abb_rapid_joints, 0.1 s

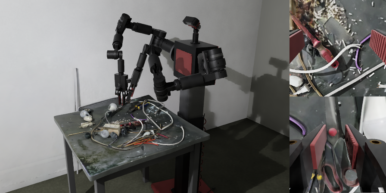R joints 17 65 -21 -75 114 65 28, 430 -146 89, 1 0 -100, 64 -77 0, 26. L joints 8 84 -38 -92 -60 104 -67, 425 28 183, 27 -16 -95, -50 -87 0, 85. Camera 939 1739 850, -32 -88 -34, -94 34 0
T_ROB_R: MoveAbsJ [16.7,65.2,-21.3,-75.2,114.2,64.9,28.3], vmax, fine, tool0;
T_ROB_R: g_MoveTo 26.5;
T_ROB_L: MoveAbsJ [7.9,83.9,-37.6,-92.1,-59.9,104.1,-66.7], vmax, fine, tool0;
T_ROB_L: g_MoveTo 84.8;

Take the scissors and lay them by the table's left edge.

T_ROB_R: MoveAbsJ [16.7,68.6,-19.8,-69.2,114.2,67.4,36.4], vmax, fine, tool0;
T_ROB_R: g_MoveTo 16.4;
T_ROB_L: g_MoveTo 85.6;
